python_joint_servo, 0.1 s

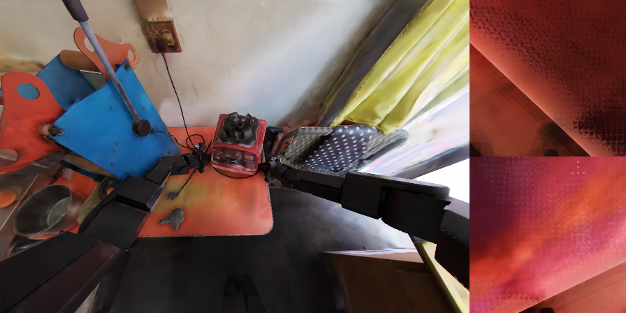R joints -32 29 85 -62 -47 2 -14, 539 -90 743, 58 67 -47, 76 -65 1, 0. L joints 23 -17 -23 41 -2 -46 12, 584 132 740, 49 -74 -47, -82 -57 6, 0. Torso joints 21. Base. Camera 219 26 1381, 50 0 -86, 0 -100 0
right.servo_j([-0.563, 0.511, 1.489, -1.087, -0.828, 0.030, -0.249])
right.gripper.move(0.000)
left.servo_j([0.409, -0.291, -0.408, 0.722, -0.032, -0.803, 0.212])
left.gripper.move(0.000)
torso.move(0.021)
base.move(0.000, 0.000, 0.000)

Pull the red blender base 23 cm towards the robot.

right.servo_j([-0.563, 0.504, 1.489, -1.082, -0.828, 0.029, -0.249])
left.servo_j([0.423, -0.262, -0.415, 0.708, -0.034, -0.796, 0.200])
